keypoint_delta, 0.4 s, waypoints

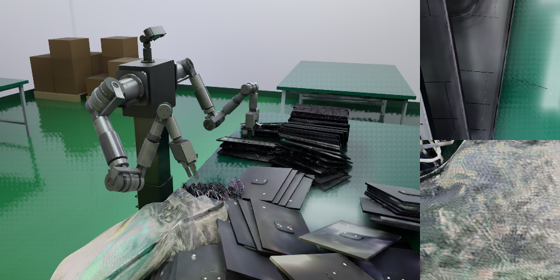R -73 672 1410, 36 92 -12, 43 -28 -86, 70. L 253 750 2128, -1 100 -2, -36 -2 -93, 80. Camera 905, 0 34 94, 100 0 0

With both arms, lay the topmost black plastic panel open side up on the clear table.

R545451570533489467543473531
